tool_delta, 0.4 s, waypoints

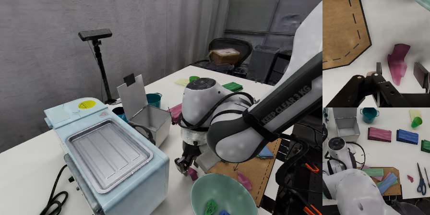R 106 504 359, 3 100 2, -81 3 -58, 53. Camera 523, 0 55 84, 100 0 0

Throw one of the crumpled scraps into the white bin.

R502499509497499501501
